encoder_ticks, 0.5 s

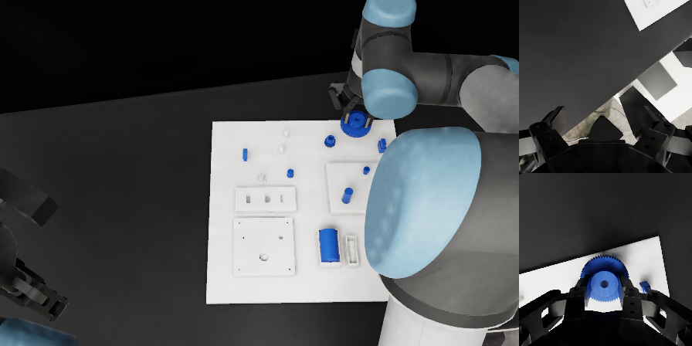R joints -196 -59 95 -126 -90 11, 649 -291 62, 0 0 -100, -44 -90 0, 31. L joints -203 -117 116 -90 -91 18, 331 249 317, 0 -2 -100, -66 -75 2, 85. Camera 116 16 900, 47 -9 -88, -20 -98 0
-177,1380,3128,613,1025,2171,31,-267,722,3365,1027,1011,2258,85

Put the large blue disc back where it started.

-176,1399,3138,583,1024,2172,0,-267,722,3365,1027,1011,2258,85
